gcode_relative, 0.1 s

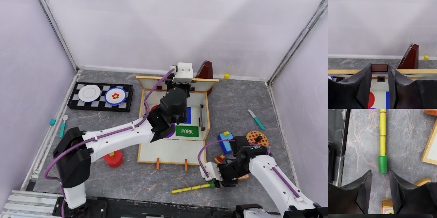R 136 -219 63, -16 51 -85, 97 26 -3, 32. L 422 -28 348, 100 4 7, 4 -100 0, 26. Camera -83 -12 884, 55 3 -83, 8 -100 2

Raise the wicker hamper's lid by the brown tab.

T1 G91 G1 X0.0 Y0.0 Z0.0 A0.0 B0.0 C0.0 S33.1
T2 G91 G1 X13.5 Y1.0 Z4.1 A0.0 B-1.1 C0.1 S15.0
